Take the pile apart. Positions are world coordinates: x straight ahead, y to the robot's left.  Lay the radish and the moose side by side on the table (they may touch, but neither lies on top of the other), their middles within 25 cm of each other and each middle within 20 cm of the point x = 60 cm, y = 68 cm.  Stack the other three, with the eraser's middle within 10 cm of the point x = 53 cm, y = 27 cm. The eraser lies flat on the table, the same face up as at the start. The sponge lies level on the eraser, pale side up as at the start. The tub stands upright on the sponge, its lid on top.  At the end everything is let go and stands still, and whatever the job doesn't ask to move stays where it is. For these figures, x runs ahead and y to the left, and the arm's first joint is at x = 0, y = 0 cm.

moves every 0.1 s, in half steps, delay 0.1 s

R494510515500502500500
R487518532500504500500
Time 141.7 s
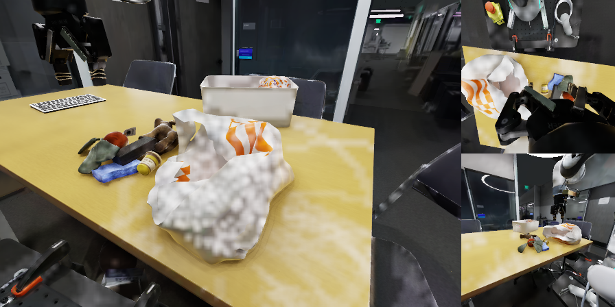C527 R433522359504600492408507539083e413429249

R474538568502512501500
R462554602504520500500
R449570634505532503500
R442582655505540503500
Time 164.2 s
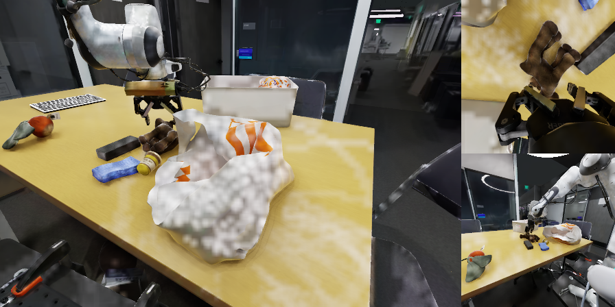C527 R444569438498598520400500492083e443447323

R502494501501492503500
R503496499
hold
hold
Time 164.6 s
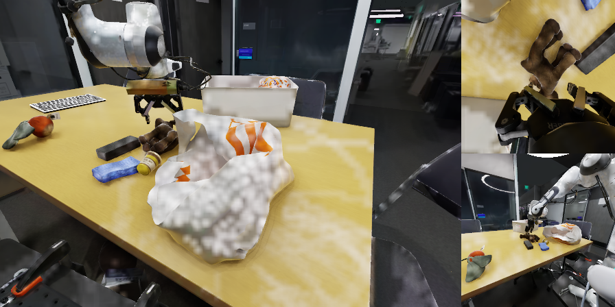C527 R444568439497598521401500489083e444446322

R496502498
R494502499
R494502499
hold
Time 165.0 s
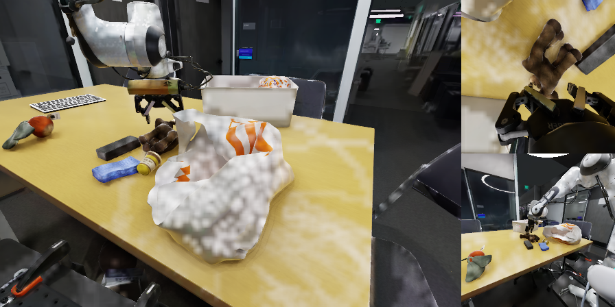C527 R444568439497598521401499488083e445447322

hold
hold
hold
hold
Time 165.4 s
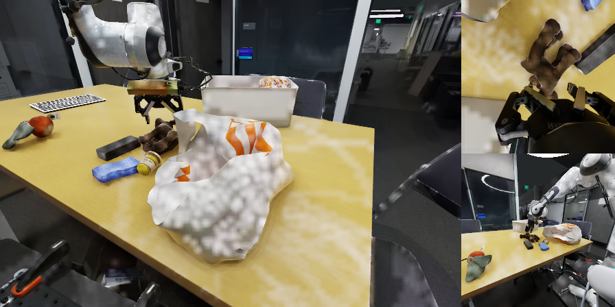C527 R444568439496598521401499488083e445447322

R500508504500502500500
R497516510498504499500
R498532512
R498546517
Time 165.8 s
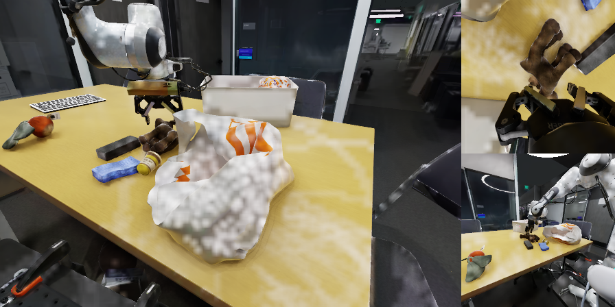C527 R443569439496598521401498488083e445447323

R500548516
R504544518
R505530519505504496500
R506516517506504494500
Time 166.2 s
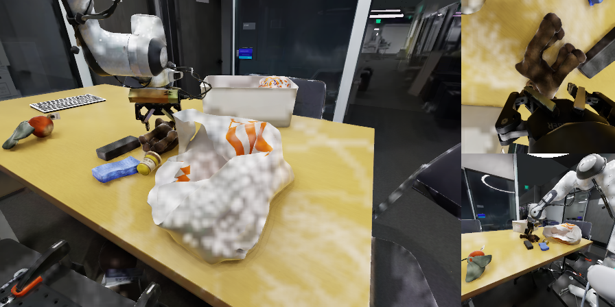C527 R442575439494598518401496488083e446450326

R508506514506504494500
R508500511504504493500
R508498511504504493500
R508500511504504493500
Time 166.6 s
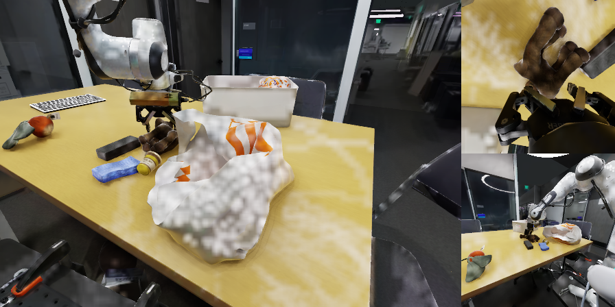C527 R442577440494598519401497489083e446452327

R505500507503504495460
R504502505502502496460
R504502502501502498460
R502500501500500500460
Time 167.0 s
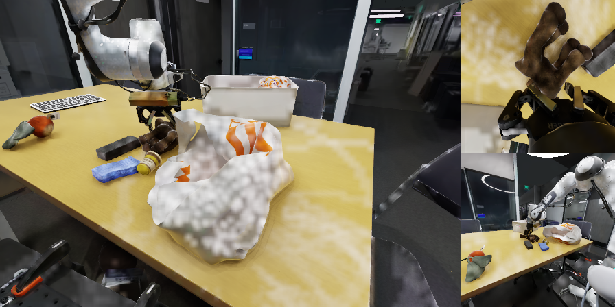C527 R443577441497598520401499490067e445452327

R500500500500500500460
R501502498500500500460
R501502498500500500460
R501502498500500500460
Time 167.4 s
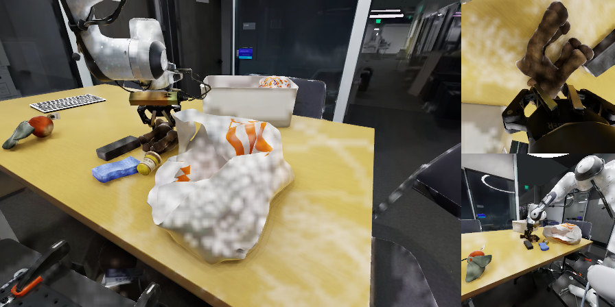C527 R443576441497598521400500490052e445452327

R501502498500500500460
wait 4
R499484497
R499466497
R493434501
R485404503
R452402508499498502490
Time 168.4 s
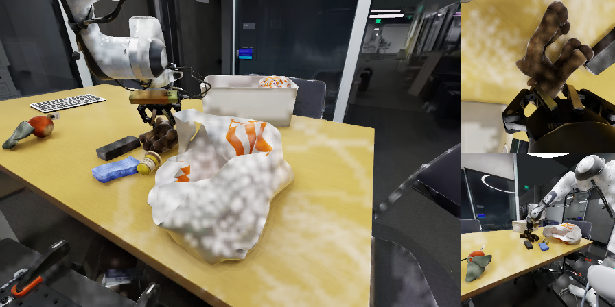C527 R444574443498598522400500490052e444451327

R420412508496496503490
R377442516494496503490
R347466525494496503490
R330482534494494503490
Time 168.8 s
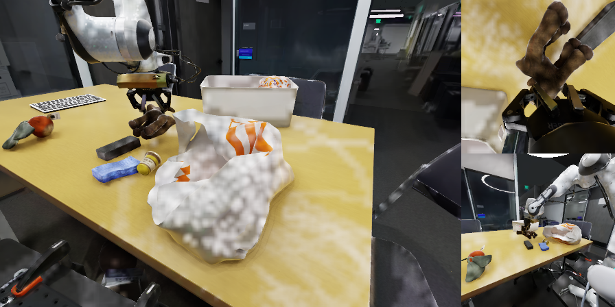C527 R433564446498597524401501488052e440448325

R330490543494494503490
R337496551493494501490
R343498557494494499490
R344498560496494500490
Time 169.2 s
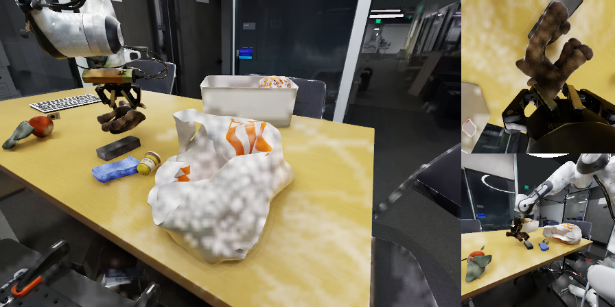C527 R406562451496597523401499484052e431452330

R344498562496494500490
R352500562496496500490
R357500560495496497490
R384522552495496497490
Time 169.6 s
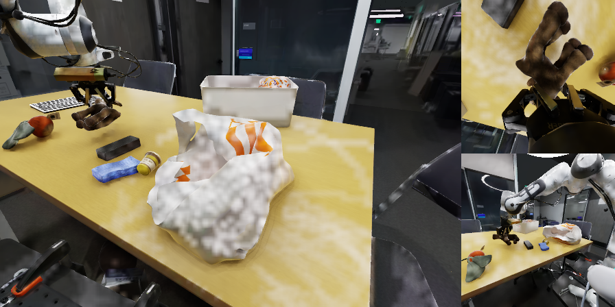C527 R381562459494597522402499481052e422460337

R408542547
R446562536
R476570528
R497558519
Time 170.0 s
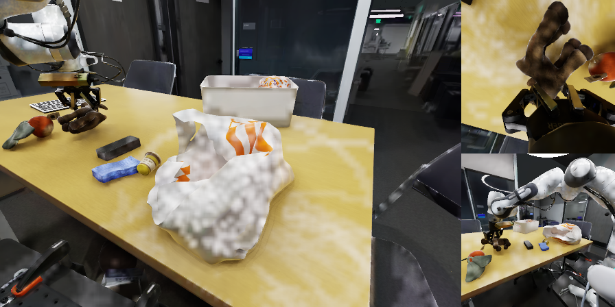C527 R366569463495598521402499478052e414471343

R501540514
R500514512
R499498511
R498496508
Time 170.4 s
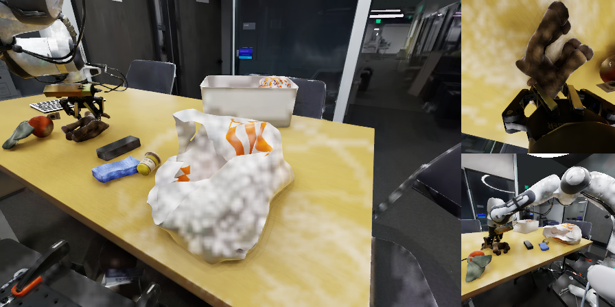C527 R366577465495598520402500479051e413478345

R497496505
R498496504
R498496504
R499496502
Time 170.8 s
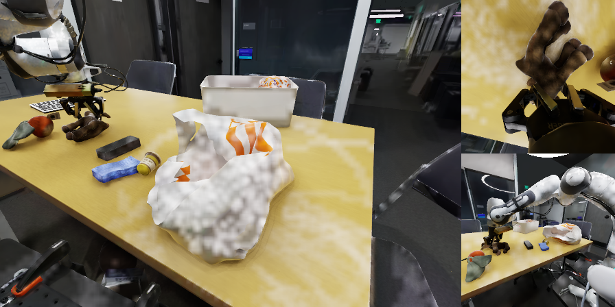C527 R366577465495598521402500479051e412478346

hold
hold
R502498496
R502498496
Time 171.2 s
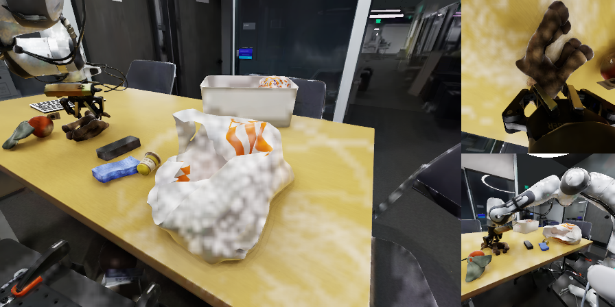C527 R365576466495598521402500479051e412479346

hold
hold
hold
hold
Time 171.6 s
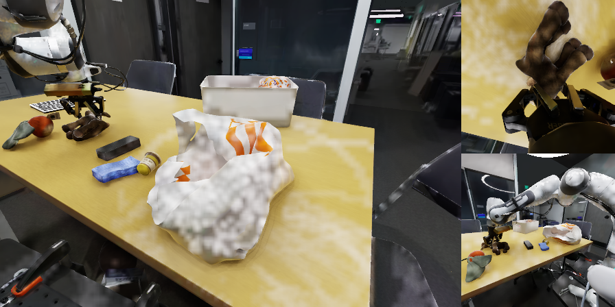C527 R366576466496598520402500479051e412479346

R498500499499498502532
R498500499499498502532
R498500499499498502532
R498500499499498502525
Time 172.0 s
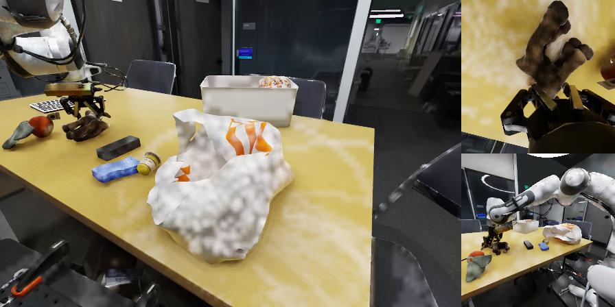C527 R366576466496598520402500479062e412479346

R497500496499498502517
R499500497500498500509
hold
hold
